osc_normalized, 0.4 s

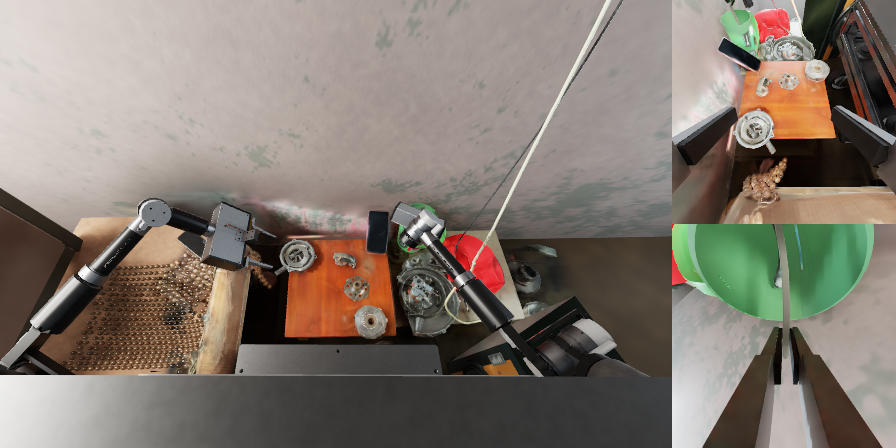R 697 -287 162, 70 -37 -61, 48 88 2, 5. L 496 189 266, 1 -71 -71, -100 -1 0, 82. Base. Camera 146 0 978, 52 1 -85, 0 -100 -1

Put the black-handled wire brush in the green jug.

[0.000, 0.001, -0.134, 0.005, -0.004, 0.000, 1.00, 0.000, 0.000, 0.000, 0.000, 0.000, 0.000, -1.00, 0.000, 0.000, 0.000]
